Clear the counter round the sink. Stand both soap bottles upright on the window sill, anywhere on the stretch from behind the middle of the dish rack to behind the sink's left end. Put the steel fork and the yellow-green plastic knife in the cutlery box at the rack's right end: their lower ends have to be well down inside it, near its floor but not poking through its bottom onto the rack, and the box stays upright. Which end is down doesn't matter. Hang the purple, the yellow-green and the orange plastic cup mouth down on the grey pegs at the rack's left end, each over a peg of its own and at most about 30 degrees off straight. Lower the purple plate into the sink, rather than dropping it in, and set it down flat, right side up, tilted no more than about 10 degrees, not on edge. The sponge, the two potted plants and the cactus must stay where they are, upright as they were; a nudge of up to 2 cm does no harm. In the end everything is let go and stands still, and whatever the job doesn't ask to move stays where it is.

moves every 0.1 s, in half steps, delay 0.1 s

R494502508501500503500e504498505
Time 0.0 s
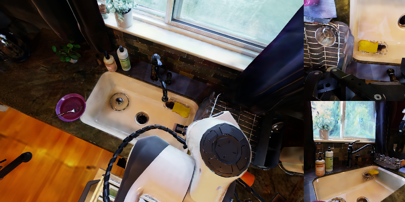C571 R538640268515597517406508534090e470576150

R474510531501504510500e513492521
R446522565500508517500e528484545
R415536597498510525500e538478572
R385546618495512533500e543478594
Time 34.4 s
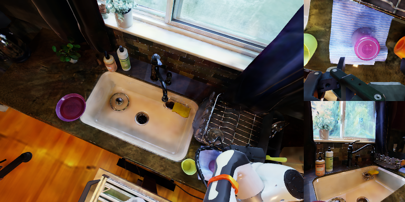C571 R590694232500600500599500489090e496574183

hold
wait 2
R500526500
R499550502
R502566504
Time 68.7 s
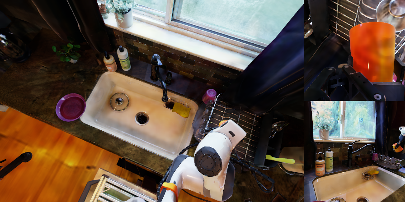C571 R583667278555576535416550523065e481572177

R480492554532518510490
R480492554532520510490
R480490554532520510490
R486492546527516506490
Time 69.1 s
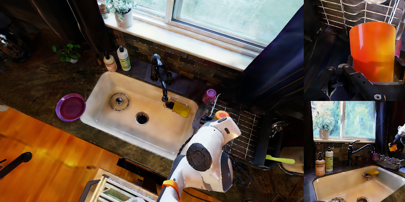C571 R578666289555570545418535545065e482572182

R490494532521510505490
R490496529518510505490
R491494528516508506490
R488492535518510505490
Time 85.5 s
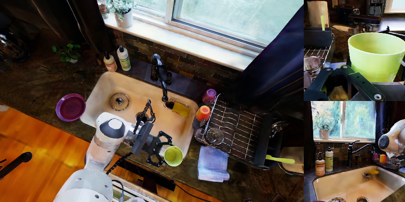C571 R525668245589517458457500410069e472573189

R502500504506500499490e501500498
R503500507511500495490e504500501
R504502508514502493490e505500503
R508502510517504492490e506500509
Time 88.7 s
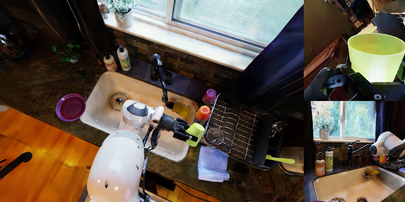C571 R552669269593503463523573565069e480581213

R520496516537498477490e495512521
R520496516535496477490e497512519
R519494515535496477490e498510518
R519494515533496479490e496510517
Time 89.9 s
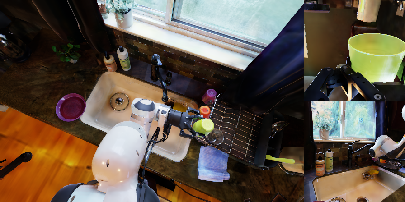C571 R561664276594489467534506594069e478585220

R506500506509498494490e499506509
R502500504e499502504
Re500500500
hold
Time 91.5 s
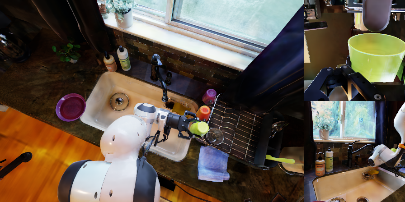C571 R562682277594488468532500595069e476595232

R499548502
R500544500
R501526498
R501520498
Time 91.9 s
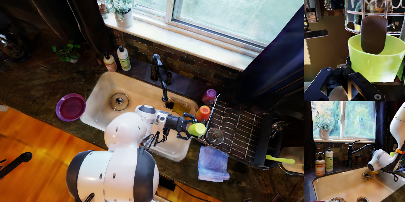C571 R562691277594488468532500595069e476601237

R502520501
R502526501e487522515
R500518500e485518512
R498510499
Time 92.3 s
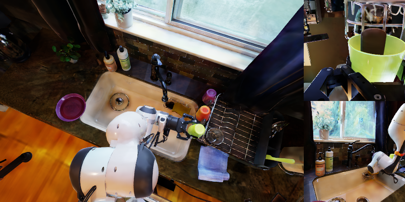C571 R563695277594488468533500595069e476604239

R498510499
R504514498
R503518499
R500516500
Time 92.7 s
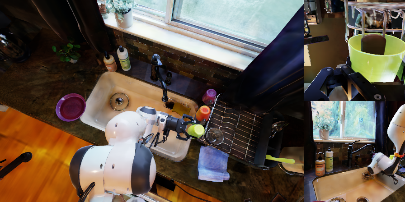C571 R563698276594488468532500595069e475605241

R500510500
hold
Re489504502
Re489504502
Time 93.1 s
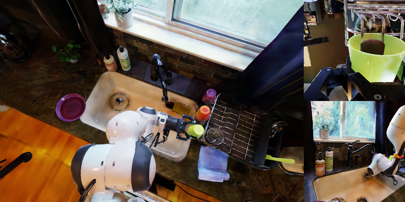C571 R563699277594488468533500595069e474607241

hold
hold
R501500498500502500518
R500502500500500500518
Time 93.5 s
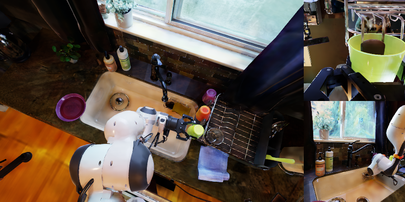C571 R563699276594488467533500594069e473607242

R499504502500500500518
R500504500500500500511
R477498509
R453492516
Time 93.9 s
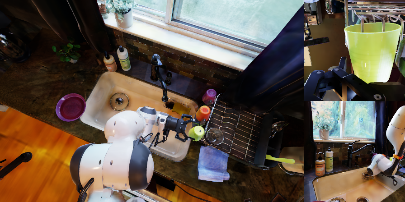C571 R563700277594488467533500594087e472607242

R434478519e459492489
R436468512e461486483
R458436494
R474410478
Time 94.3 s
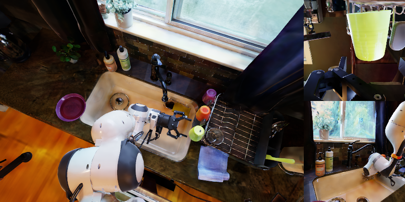C571 R551695280594487467533500594087e467604238

R493406471506500516500
R498418477510498528500
R502436482513498535500
R503446485511498534500
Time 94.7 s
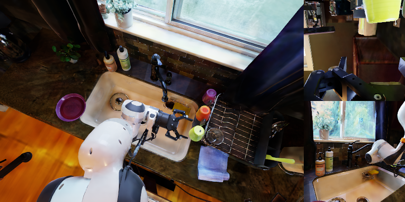C571 R548677276594502466534499594087e471588222

R503458488510498536500
R502456487511500537500
R502454487513500538500
R502454487513500535500
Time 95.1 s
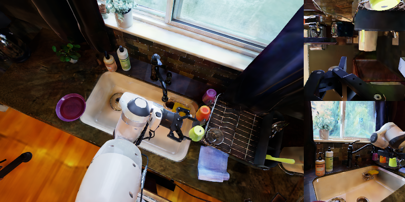C571 R549666274590528468533500594087e479576201

R501456488513498535500
R501456488511498537500
R501456488511500537500
R501456488511500537500
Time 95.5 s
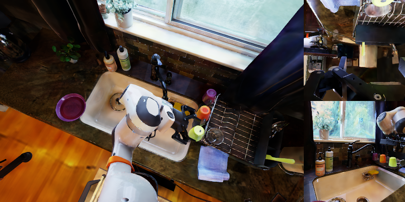C571 R549656271580553472533500594087e486572182

R497462493510500531500
R498466492509500526500
R499484494504500515500
hold
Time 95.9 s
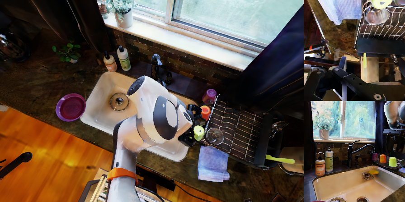C571 R549648269567570476533500594087e489572171

R499504502
R499504502
hold
hold
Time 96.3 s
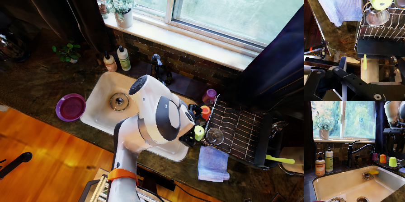C571 R549648269566571476533500594087e490572171

hold
R497498515499496497500e497500508
R489492553503488492500e491498528
R473484607505476486500e480498559
R450480659505466482500e468500590
R422484698506456477500e456508612
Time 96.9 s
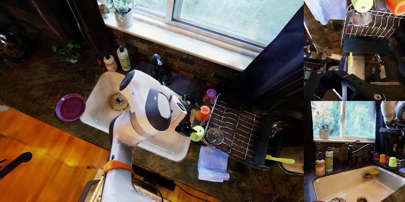C571 R545647285573567487521496598087e487572178

R384496726504446476500e445518625
R343518737503438478500e437532629
R304540734503434481500e430548629
R265562716502430482500e418562621
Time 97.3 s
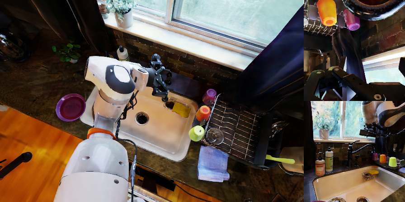C571 R516649332580555523477493597087e475577203

R242588686499430487500e416574610
R241606651498434492500e422582597
R246612611496438495500e426586581
R267612570495446497500e434582562
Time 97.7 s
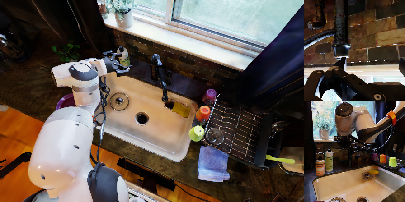C571 R460669367562550560432497573087e459592224

R306600541495456497500e448572545
R361574524497468498500e464556531
R422542512498480499500e482532517
R474510507500492500500e495508504
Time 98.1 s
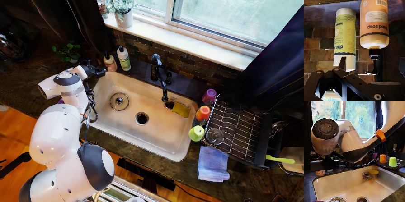C571 R423689374544552574414500551087e448606233

R501496503
R503496502
hold
hold
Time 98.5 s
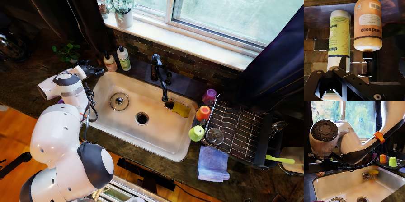C571 R422690375542552574413500549087e448607234

R499524502
R498548503
R503566514
R507560526
R515548539
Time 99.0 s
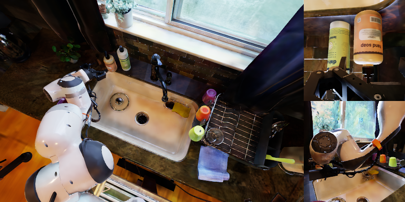C571 R422700376542552574413501549087e447612237

R520544545
R524534550
R520526545
R515518534
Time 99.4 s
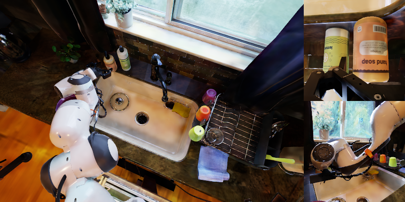C571 R427708384542552575413500549087e447622242

R511514527
R509510523
R508508520
R506508516
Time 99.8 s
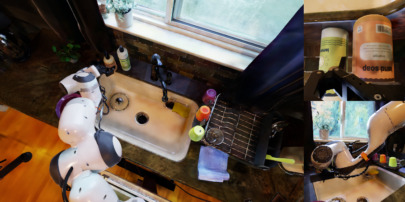C571 R429711390542551575413500549087e448627246

R505506511
R505506511
R505506511
R505506513
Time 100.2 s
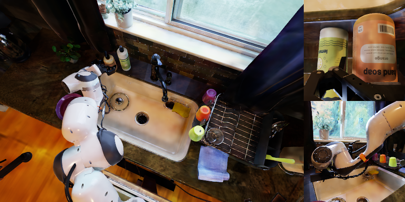C571 R431712392542551575413500549087e449630247

R504506512
R502504508
hold
hold
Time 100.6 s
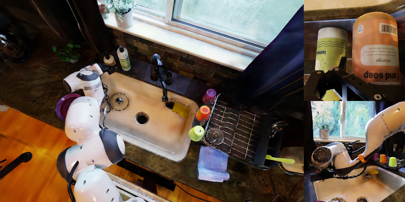C571 R432713394542551575413500549087e450633248

hold
hold
R500500500500500500460
R500500500500500500460
R500500500500500500460
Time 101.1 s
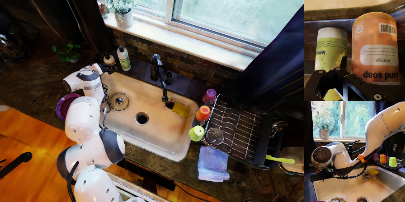C571 R431713394542552575413500549078e450633248

R500500500500500500460
R500500500500500500460
R500500500500500500460
R496480492500500500460
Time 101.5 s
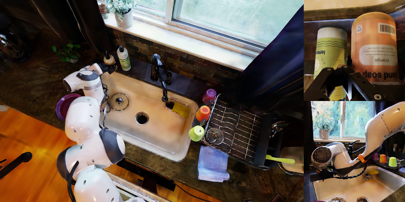C571 R431713394542552575413500549068e450632248

R493458486
R493438478
R496434478
R510430475
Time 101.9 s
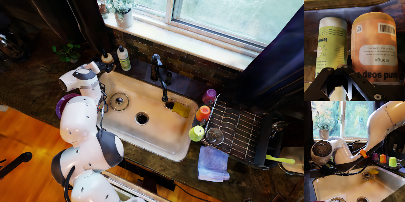C571 R430705391542552575413500549068e450625245

R521414476
R535392473
R541388472
R542394470
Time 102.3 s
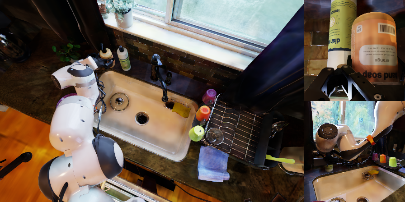C571 R435686387542551575413500549068e453611239

R541394472
R539394471
R539392471
R539394471
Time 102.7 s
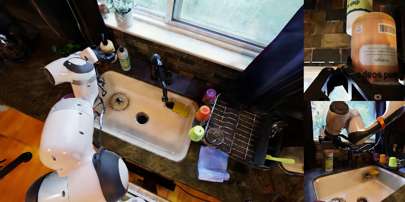C571 R443664382542551575413500549068e459597230

R539394471
R539394471
R539392471
R534406475
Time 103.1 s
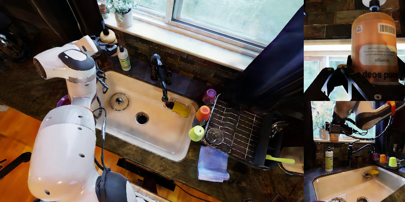C571 R451642377542551575413500549068e465587220

R529420479
R515460488
R506486494
hold
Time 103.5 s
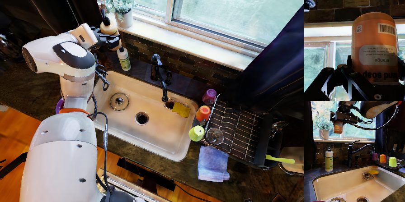C571 R456629373542552575413500549068e468583214

hold
R500492500
R500494500
R501496498
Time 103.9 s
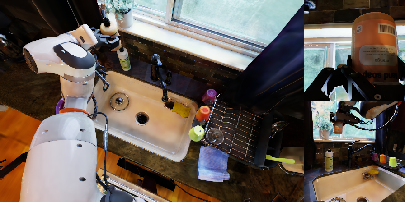C571 R456629373542552575413500549068e468583214

hold
hold
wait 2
R518502510e503502507
R571510531497502501490e514510522
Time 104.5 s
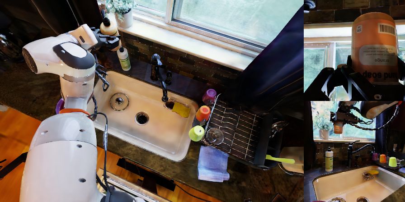C571 R456629373542552575413500549068e469583215

R644518558493504503490e534522542
R713524578492504504490e556532560
R754520575495504504490e571540562
R773514554501504503490e584542554
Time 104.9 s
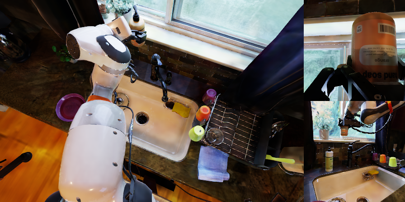C571 R491633384545555571415501553068e477587222

R774506530504506501490e589542543
R754502510506506499490e585540531
R701500495504504498490e570534521
R614498495504502498490e541522511
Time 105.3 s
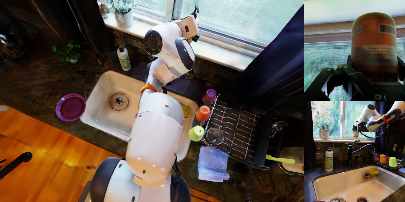C571 R548634388549553569418500557068e494594229

R533496501e514508505
R492498504
R492500504
R504500501
